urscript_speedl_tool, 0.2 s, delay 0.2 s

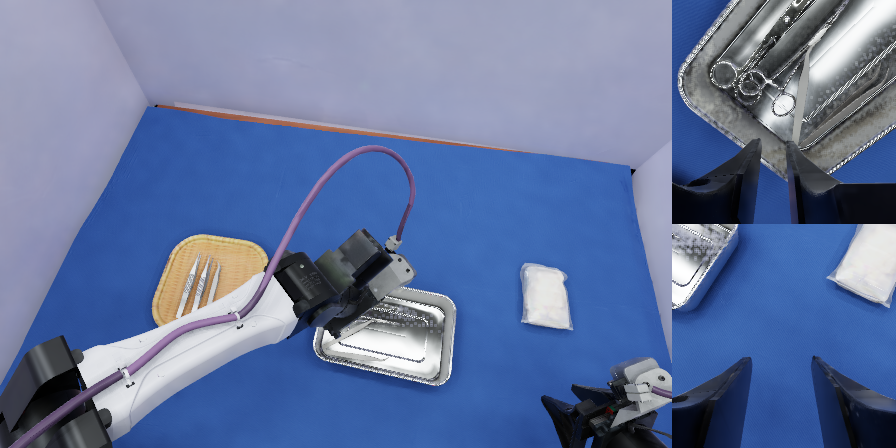R 326 607 38, -26 54 80, 95 0 31, 44. L 10 665 171, 30 93 21, 53 2 -85, 19. Camera 749, 0 89 45, 100 0 0

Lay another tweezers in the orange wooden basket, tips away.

speedl(in_tool([0.000, 0.000, 0.000, 0.00, 0.00, 0.00]), a=5) # right
rq_move(129) # right
speedl(in_tool([-0.006, 0.005, 0.036, -0.02, -0.01, 0.02]), a=5) # left
rq_move(202) # left
